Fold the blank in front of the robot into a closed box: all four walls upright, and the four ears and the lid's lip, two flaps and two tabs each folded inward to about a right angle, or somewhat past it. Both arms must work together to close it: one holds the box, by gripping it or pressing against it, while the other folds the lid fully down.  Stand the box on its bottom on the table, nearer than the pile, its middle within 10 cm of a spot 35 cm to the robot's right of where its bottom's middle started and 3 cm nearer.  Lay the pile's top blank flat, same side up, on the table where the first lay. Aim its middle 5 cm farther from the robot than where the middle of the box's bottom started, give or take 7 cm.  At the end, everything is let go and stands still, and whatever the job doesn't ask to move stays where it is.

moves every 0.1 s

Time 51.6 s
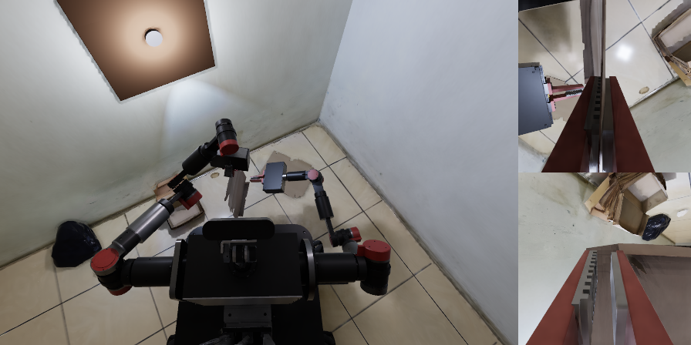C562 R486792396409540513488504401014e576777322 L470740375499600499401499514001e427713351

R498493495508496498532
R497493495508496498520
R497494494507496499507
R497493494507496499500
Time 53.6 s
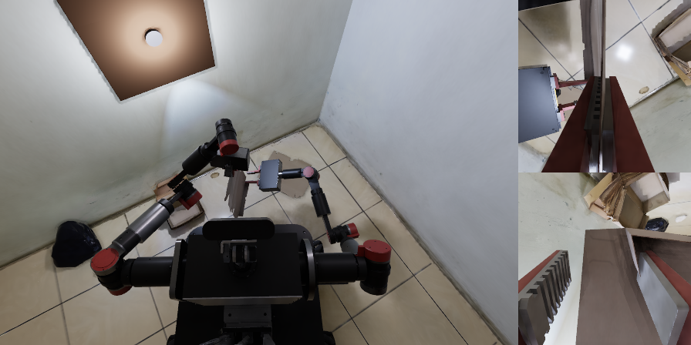C562 R481790398410541512491510401040e574775325 L470740375499600499401499513001e427713351

R501500502497502500500
R501501502497502501500
R501501502496502501500
R501502502495502500500
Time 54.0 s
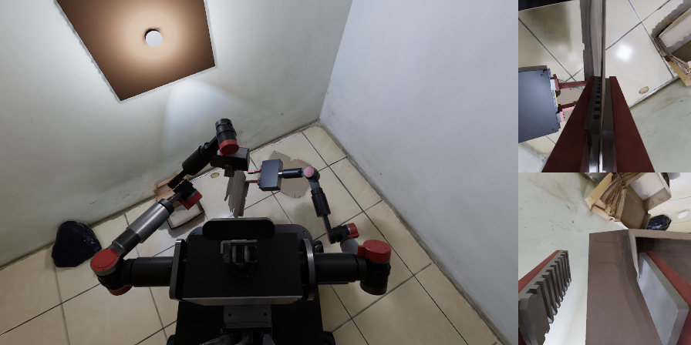C562 R482790399410541512488504401040e573775325 L470740375499600499401499513001e427713351

R501502503496501501500
R501501503496501501500
hold
hold
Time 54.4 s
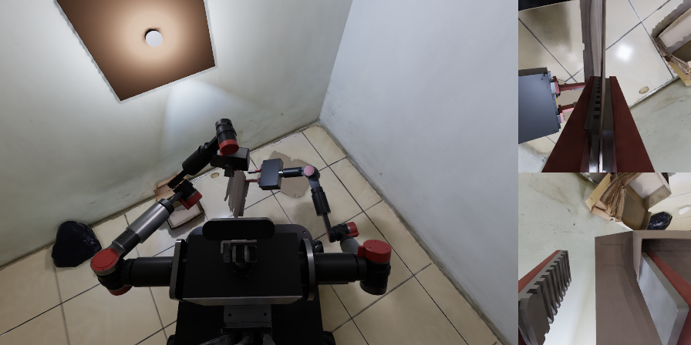C562 R482790399410541512487500401040e573774326 L470740375499600499401499513001e427713351

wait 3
R500501499
R501502498
R501502497
R501502498
R501502498
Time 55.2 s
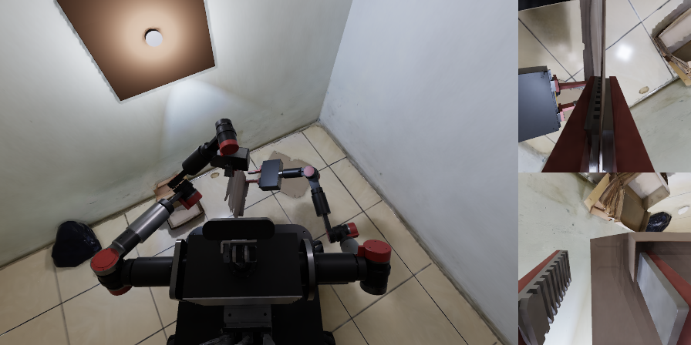C562 R482791399410541511487499401040e573775325 L470740375499600499401499513001e427713351

R501502498
R502502498
R502502499
R501502499
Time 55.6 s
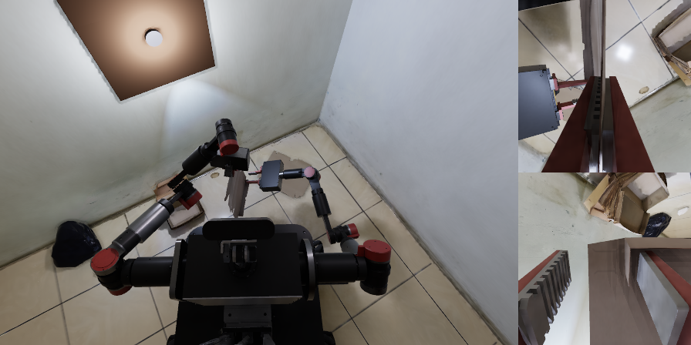C562 R483792398410541511487500401040e574775325 L470740375499600499401499513001e427713351

R501502499
R501503500
R501503500
R502503500
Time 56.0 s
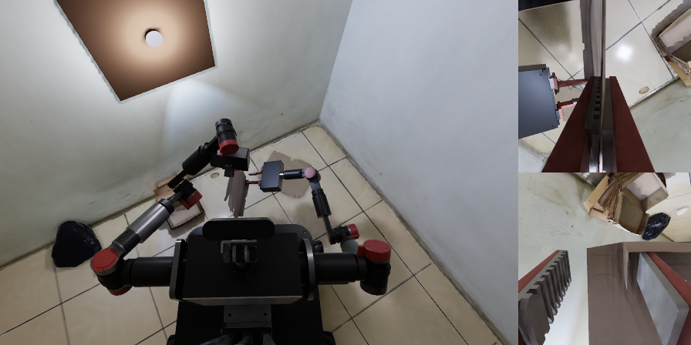C562 R483792398409541511488500401040e574775324 L470740375499600499401499514001e427713351

hold
hold
hold
hold
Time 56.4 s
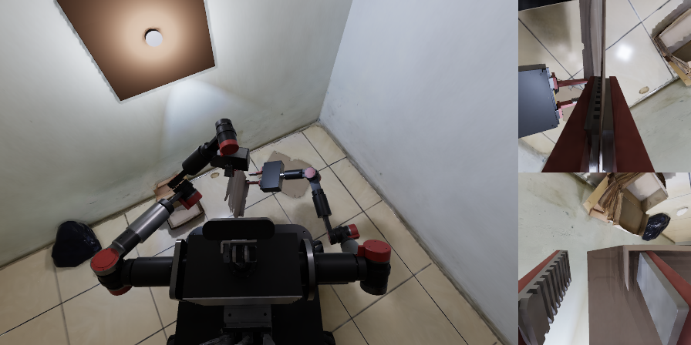C562 R483793398410541511487499401040e574776324 L470740375499600499401499514001e427713351

R500497500
R500494500
R504492499
R509492498
R511492498
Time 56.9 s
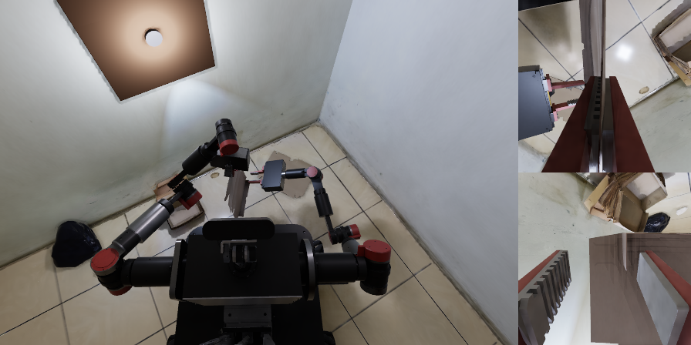C562 R486790398410541511487500401040e576775324 L470740375499600499401499514001e427713351

R508494499
R509496497499497500509 L500500500500508500500
R511495495497494500509 L500500500500516500500
R512494495496492500500 L500500500500517499500
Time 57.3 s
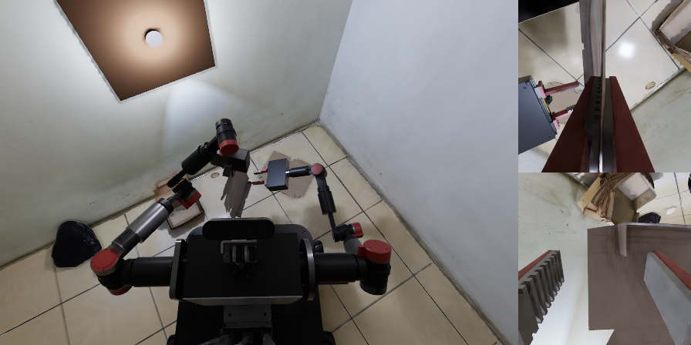C562 R490788396409542504494496400049e578774327 L470740375499600499404499529001e426713352

R512494495497492500500 L500500500500516499500
R512494495497493500500 L500500501500516500500
R512494495496493499500 L500500501500517500500
R511494495496492499500 L500500500500517500500
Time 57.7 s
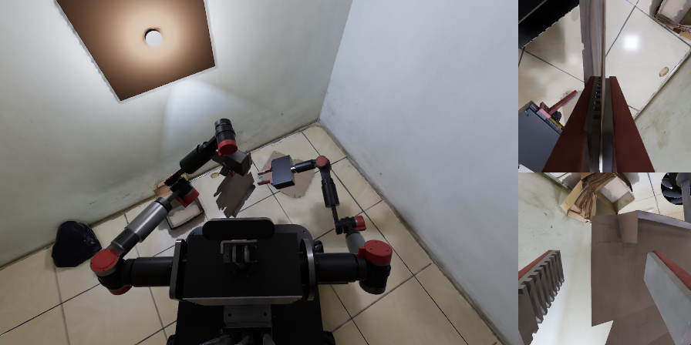C562 R495785394410542492505491401049e580769333 L470740375500600500415500553001e425712352

R511495495497492500500 L500500500500516500500
R512494494497493500500 L500500500500516500500
R501497496498496500500 L500500500500509500500
R490500499
